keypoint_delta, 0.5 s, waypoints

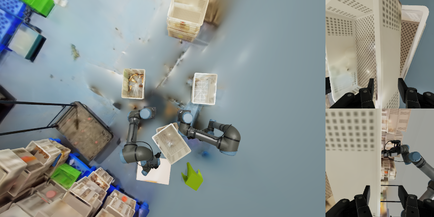R 300 1306 -424, -92 0 -38, 1 -100 0, 56. L -104 1292 -638, 51 78 36, -64 63 -45, 48. Camera 1641, -4 100 -1, 100 4 0

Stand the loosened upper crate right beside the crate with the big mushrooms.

R507483484496496510496505510 L524479517460518471483529487
